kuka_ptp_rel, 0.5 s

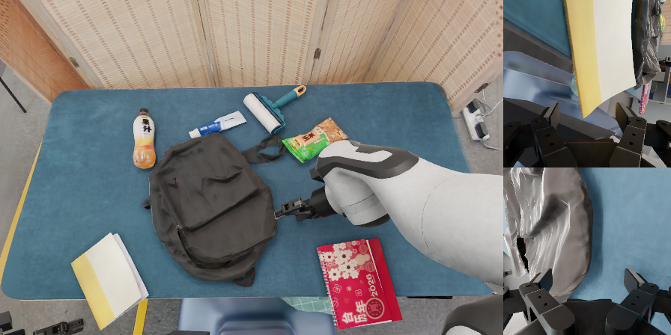R joints -10 18 15 -139 58 132 -99, 416 -89 63, -16 68 -71, 10 -71 -70, 85. L joints 43 26 35 -147 -42 106 48, 125 446 34, 35 -75 -56, 25 -50 83, 66. Camera 220 -11 863, 39 3 -92, 3 -100 -2

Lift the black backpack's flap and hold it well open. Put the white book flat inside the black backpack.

R: PTP_REL {A1 -1.02, A2 1.84, A3 0.77, A4 1.12, A5 2.56, A6 -2.36, A7 -2.43}
L: PTP_REL {A1 -0.28, A2 0.07, A3 0.24, A4 -0.08, A5 -0.09, A6 -0.03, A7 0.09}
